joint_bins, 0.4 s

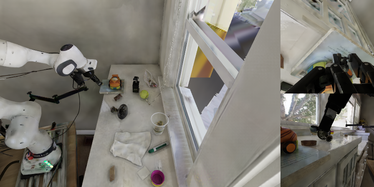R joints -4 -32 48 -151 27 149 1, 375 311 80, 36 14 -92, -39 92 -1, 25. Camera 375 -617 753, 24 71 -66, 95 -32 0

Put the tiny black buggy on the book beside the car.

127 128 128 129 127 126 128 1
